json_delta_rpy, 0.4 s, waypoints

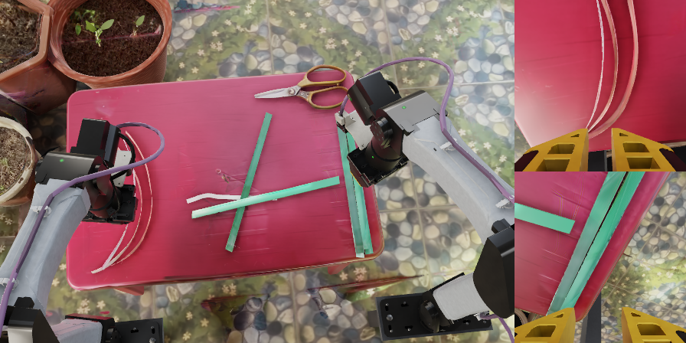R 264 -210 110, 0 0 -100, 45 -89 0, 26. L 231 261 96, 0 -1 -100, -16 -99 0, 11. Camera 0 27 1013, 30 -3 -95, -9 -100 0

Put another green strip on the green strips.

{"right": {"position": {"x": -1.1, "y": 40.6, "z": -27.1}, "rotation": {"roll": -0.1, "pitch": 0.0, "yaw": 22.5}, "grip": 0.29}, "left": {"position": {"x": -4.1, "y": 59.4, "z": 34.0}, "rotation": {"roll": 0.1, "pitch": 0.4, "yaw": -2.2}, "grip": 0.11}}
